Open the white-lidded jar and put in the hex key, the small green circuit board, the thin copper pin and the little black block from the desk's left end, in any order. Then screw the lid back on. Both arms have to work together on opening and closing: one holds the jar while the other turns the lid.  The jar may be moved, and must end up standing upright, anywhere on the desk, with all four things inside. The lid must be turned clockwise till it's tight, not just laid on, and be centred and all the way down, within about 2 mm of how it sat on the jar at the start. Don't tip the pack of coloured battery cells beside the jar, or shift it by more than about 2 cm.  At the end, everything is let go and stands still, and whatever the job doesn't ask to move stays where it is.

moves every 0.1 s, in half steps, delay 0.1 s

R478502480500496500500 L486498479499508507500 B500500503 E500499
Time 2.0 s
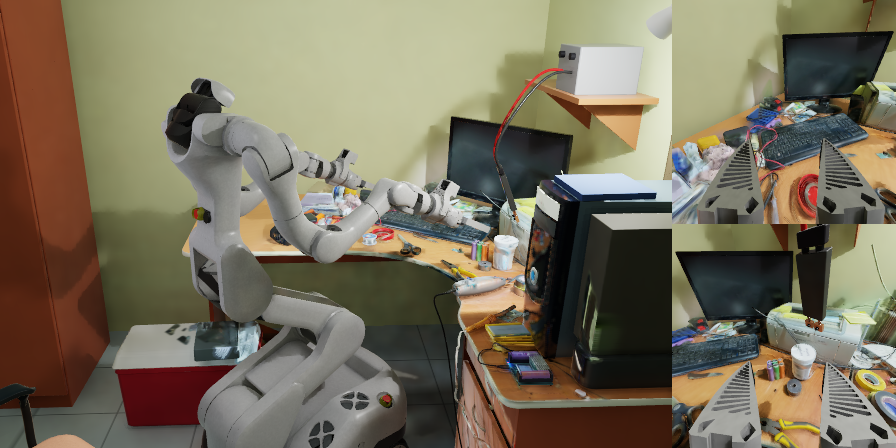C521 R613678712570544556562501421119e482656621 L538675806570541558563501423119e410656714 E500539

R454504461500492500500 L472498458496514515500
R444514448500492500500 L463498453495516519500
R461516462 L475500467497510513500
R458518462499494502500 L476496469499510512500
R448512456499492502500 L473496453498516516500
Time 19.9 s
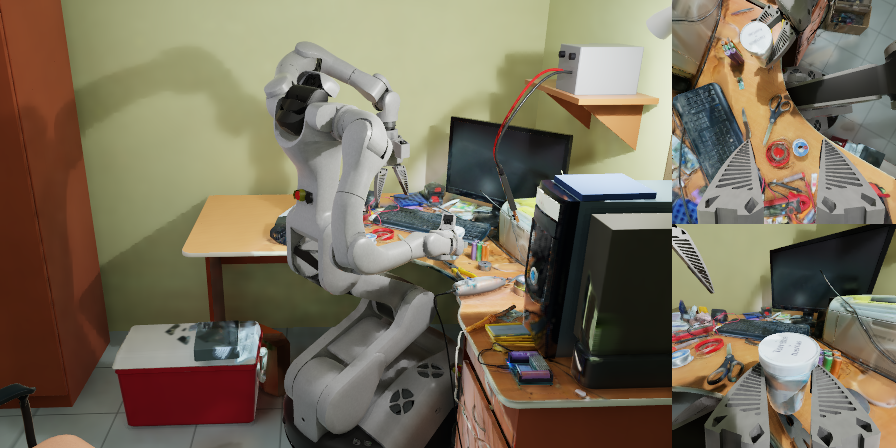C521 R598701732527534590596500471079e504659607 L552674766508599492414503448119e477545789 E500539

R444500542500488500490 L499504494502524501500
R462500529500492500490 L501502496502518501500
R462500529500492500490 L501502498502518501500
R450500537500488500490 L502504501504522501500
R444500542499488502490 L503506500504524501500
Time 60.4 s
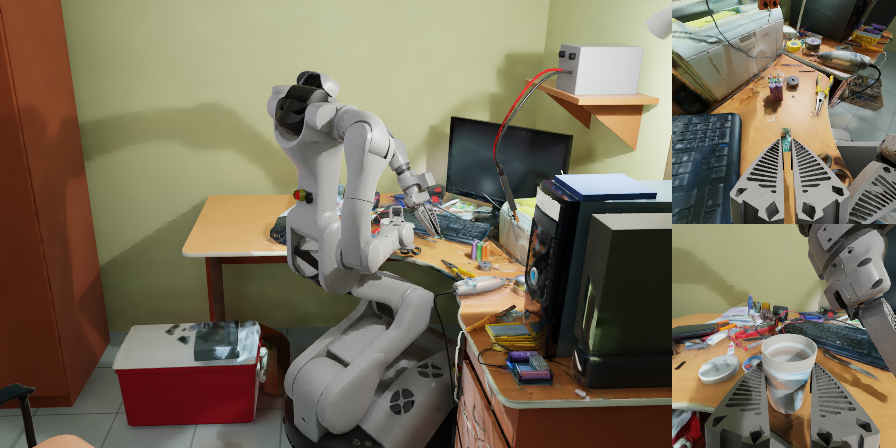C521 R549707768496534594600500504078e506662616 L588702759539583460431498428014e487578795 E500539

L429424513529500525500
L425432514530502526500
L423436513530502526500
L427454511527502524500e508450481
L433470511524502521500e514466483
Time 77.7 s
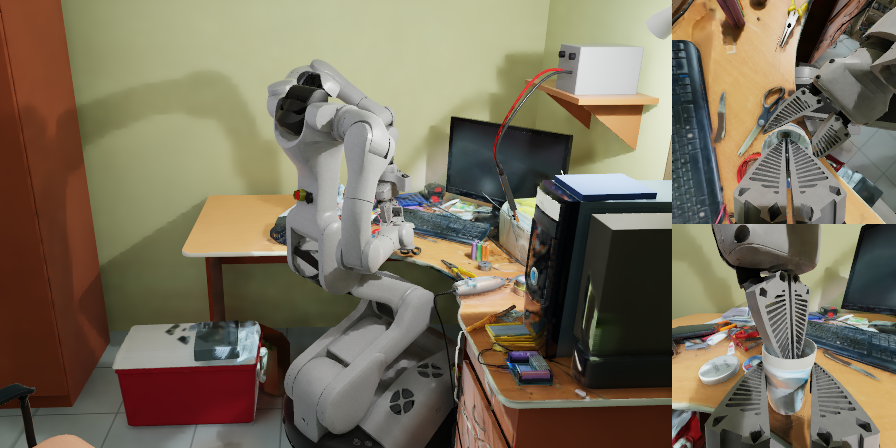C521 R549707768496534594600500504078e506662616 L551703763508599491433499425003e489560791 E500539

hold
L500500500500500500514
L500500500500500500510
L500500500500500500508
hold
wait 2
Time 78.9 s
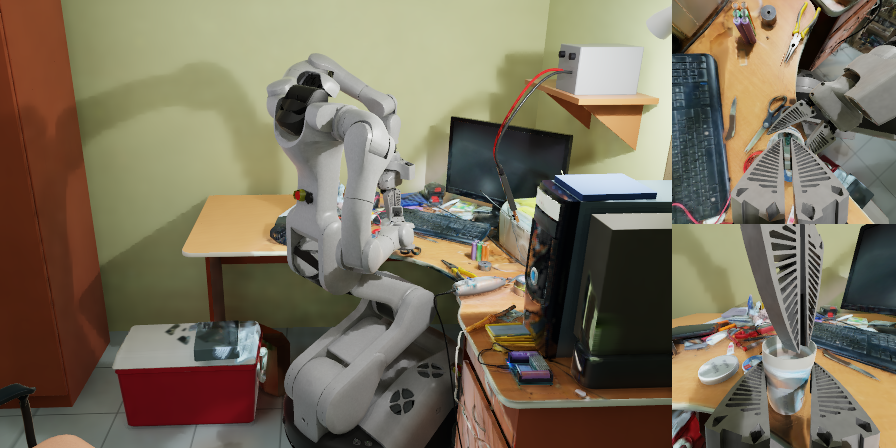C521 R549707768496534594600500504078e506662616 L555690760510599492441499419011e490555788 E500539

L555494482502466501500
L553508478502466504500
L554512477500466503500
L554522474502466501500
L551532474502464501500e558516459
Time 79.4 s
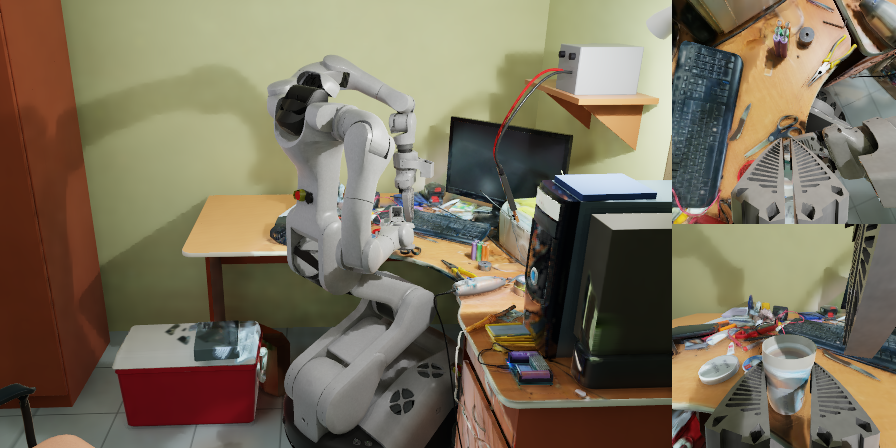C521 R549707768496534594600500504078e506662616 L570691755511599496470499405011e503557781 E500539

L546540470500464500500
L548542469500466500500
L541540461499466502500
L539536454499464502500
L537532450500464500500
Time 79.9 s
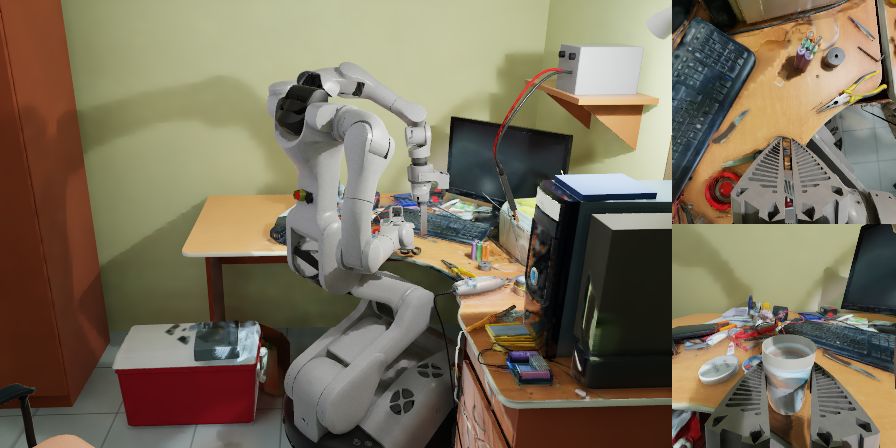C521 R549707768496534594600500504078e506662616 L581701747511599499503499400011e515563772 E500539

L537530447500464500500
L532528446499466502500
L529524451499472502500
L523518462500478500500
L518514468500482500500
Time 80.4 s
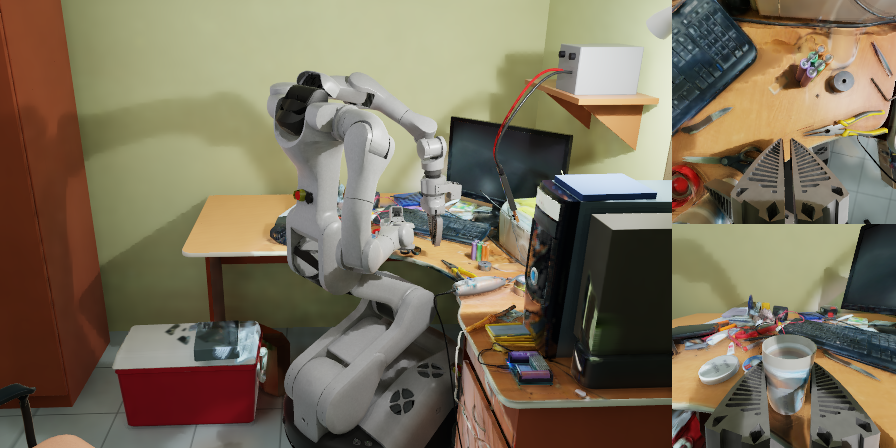C521 R549707768496534594600500504078e506662616 L589707736510599502531499405011e523570764 E500539

L515512471499484502500
L511510476499486502500
L509508479500490500500
L506506482500492500500
L504504485499494502500
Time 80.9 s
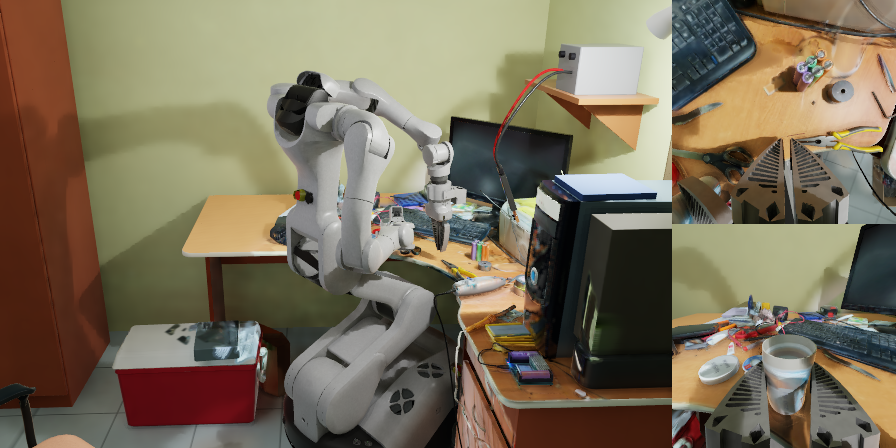C521 R549707768496534594600500504078e506662616 L592709732510599504541500409011e526574760 E500539

L504504485499494502500
L505504484499492502500
L505504484497492500500e503518500
L504504488e499516504
L498506496
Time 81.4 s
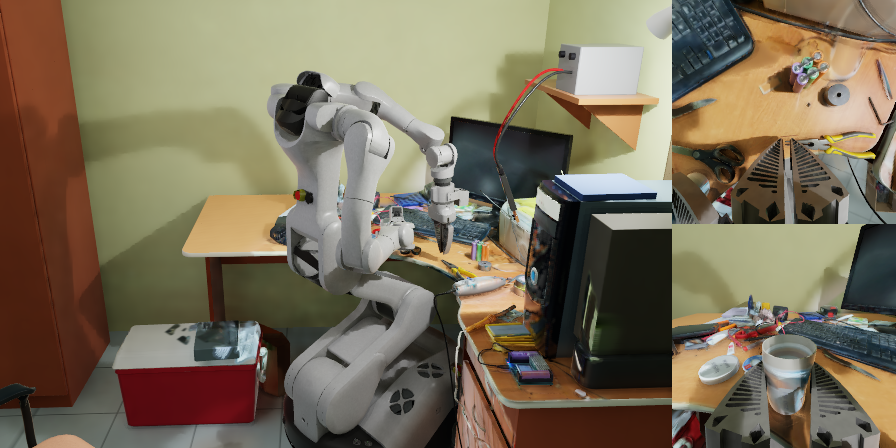C521 R549707768496534594600500504078e506662616 L594710729510599503546499411011e527576758 E500539

hold
hold
hold
L507508501500498500495
L512518502500498500495
L511520499
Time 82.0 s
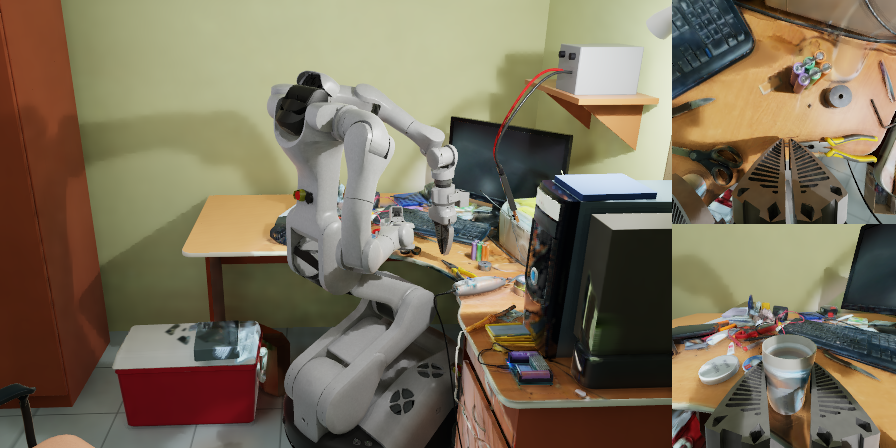C521 R549707768496534594600500504078e506662616 L596712730510599504547499412002e527578758 E500539

L505518497
L501516496
L498516496
L498516496
L498514496
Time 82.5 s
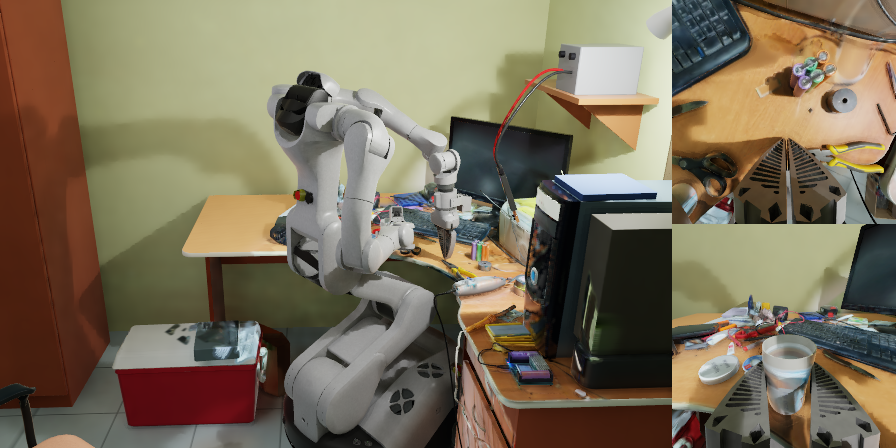C521 R549707768496534594600500504078e506662616 L597716730510599504547499412002e528582756 E500539

L495512496e499518502
L495508496e499516504
L494508498
L496504499
L497500498
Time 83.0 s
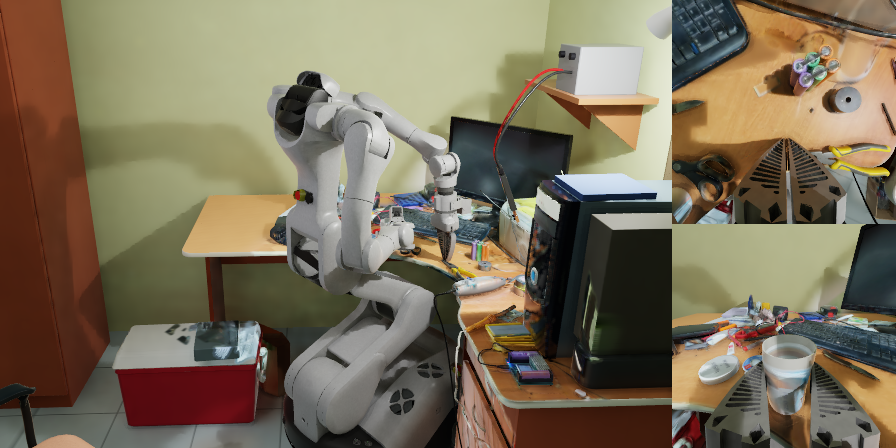C521 R549707768496534594600500504078e506662616 L597718730510599504547499412002e528584756 E500539

L497500498
L497500498
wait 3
L498504499
L500506500
L501508498
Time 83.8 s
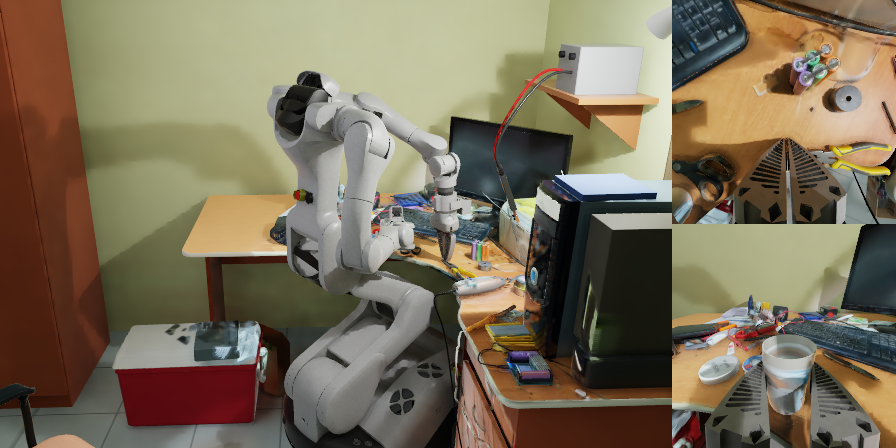C521 R549707768496534594600500504078e506662616 L596718729509600503547499412002e528584756 E500539

L501508498
L500504500
L502502501
L503498505
L505496507
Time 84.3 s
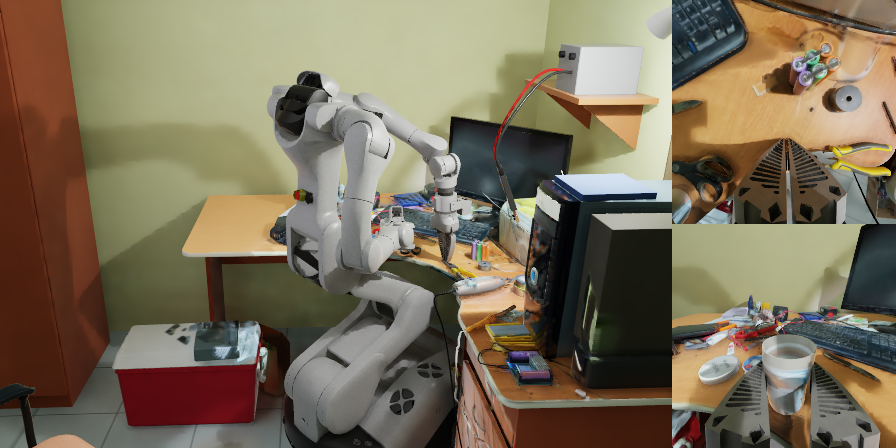C521 R549707768496534594600500504078e506662616 L597718729509600503546499411002e528584755 E500539

L507498508
L508500509
L509504507
L509508507
L509510507
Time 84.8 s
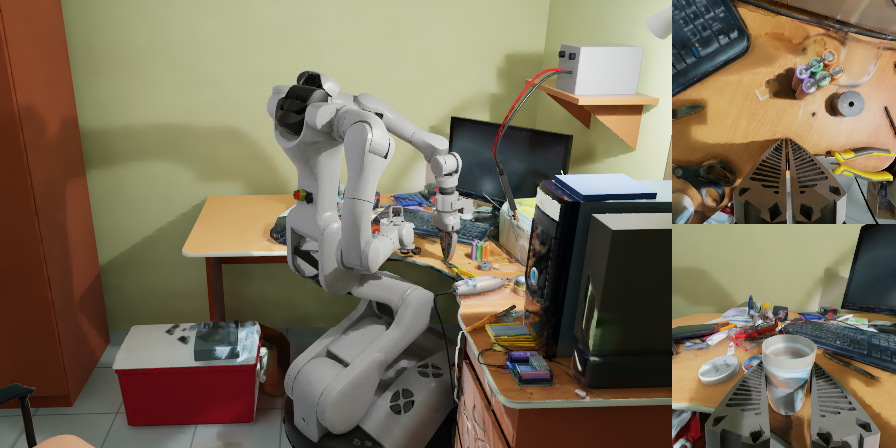C521 R549707768496534594600500504078e506662616 L599718731510599503547499412002e529585754 E500539

L508512509
L508506509
L508500512503498500505
L507494513503498500505e499506504
L502496507500500500505e498506509
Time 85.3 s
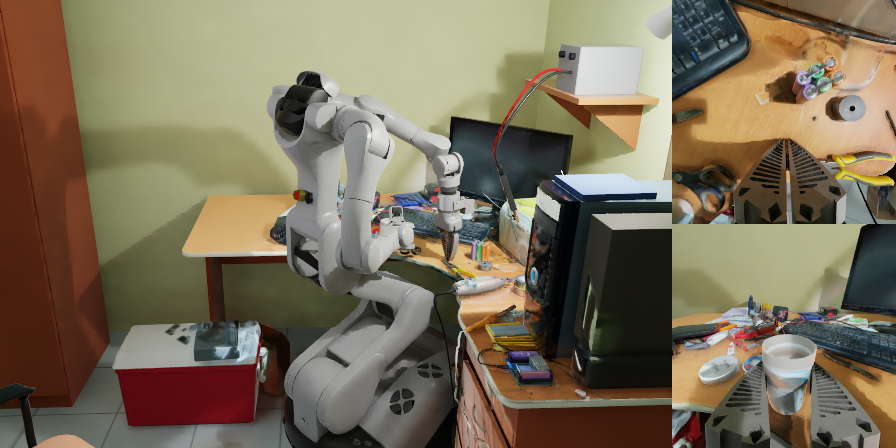C521 R549707768496534594600500504078e506662616 L601718733510599504547499412002e529586753 E500539

L496506502499500502505
L497510500500500500505
L502510501
L500500500
L500500500
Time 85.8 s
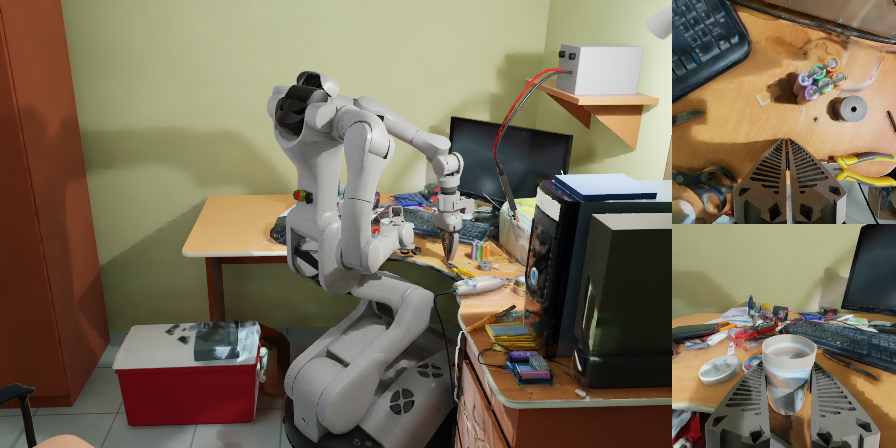C521 R549707768496534594600500504078e506662616 L600718733509600503546499411002e529587754 E500539

hold
hold
hold
hold
hold
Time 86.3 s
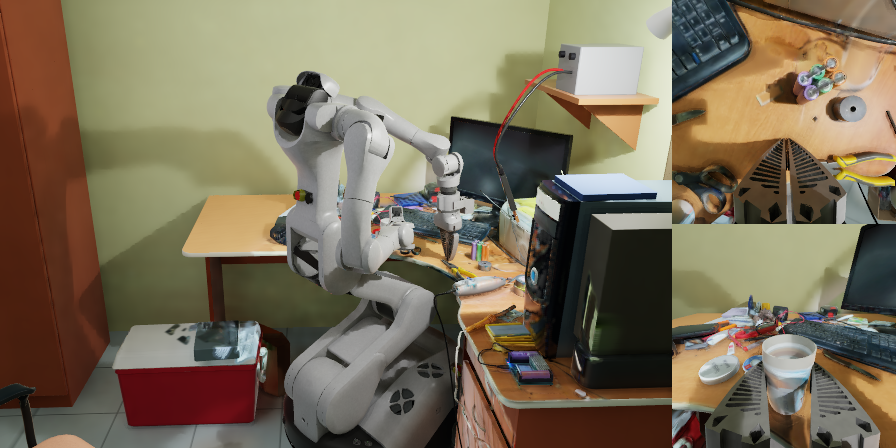C521 R549707768496534594600500504078e506662616 L600718733510599504546499411002e528586754 E500539

hold
hold
L498480503498508496515
L496460505498516493515
L500464510497524488508
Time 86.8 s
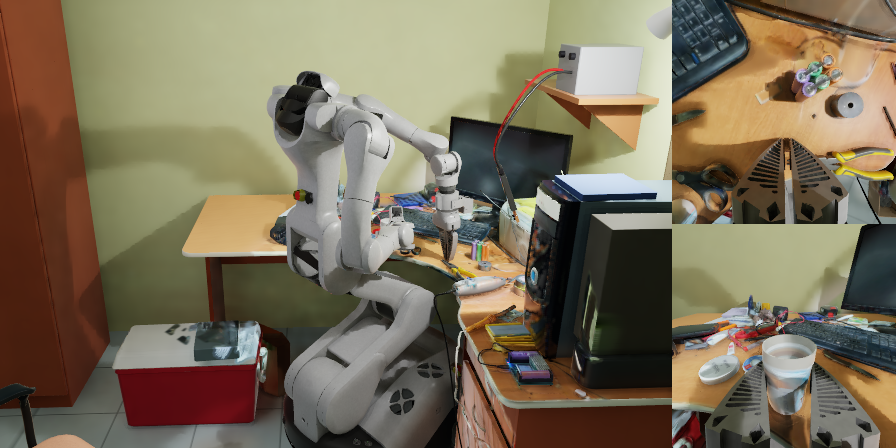C521 R549707768496534594600500504078e506662616 L599715733512599502542497409015e526584758 E500539

L498480509495530483500
L490490510495532483500
L488492511495532483500
L487494510495532483500
L487494510495532483500
